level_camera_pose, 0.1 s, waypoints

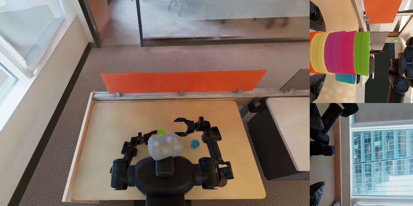R 115 1134 519, -100 -1 -1, -1 1 100, 92. L 31 1352 522, 99 2 16, 16 -1 -99, 75. Camera 1430, -2 84 55, 100 2 0
R529784380400499499499501600092 L508838380599502516516499401075

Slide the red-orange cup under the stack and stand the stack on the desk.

R529783380400498499499501600092 L508838380599502515515499401034
